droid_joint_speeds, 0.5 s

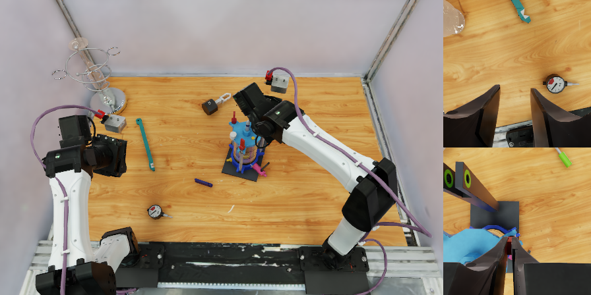R joints 42 96 90 -50 41 44, 359 -105 223, 74 -20 -64, -26 -97 0, 5. L joints 15 56 61 -63 16 25, 216 325 202, 55 -15 -82, -26 -97 0, 30. Camera -163 7 962, 50 3 -86, 2 -100 -2

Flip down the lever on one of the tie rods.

[-0.24, -0.37, -0.47, 0.64, -0.77, -0.52, 1.00, 0.00, 0.00, 0.00, 0.00, 0.00, 0.00, 0.67]
